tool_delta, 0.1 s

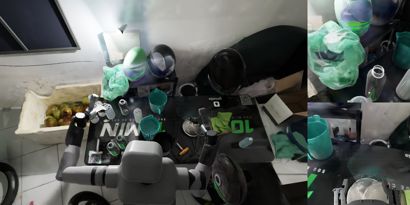R 318 1205 548, -17 58 79, 98 -1 22, 70. L -362 1213 644, 41 57 71, 87 0 -50, 35. Camera 1448, 0 87 48, 100 0 0

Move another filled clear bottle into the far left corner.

L495488499500500500465
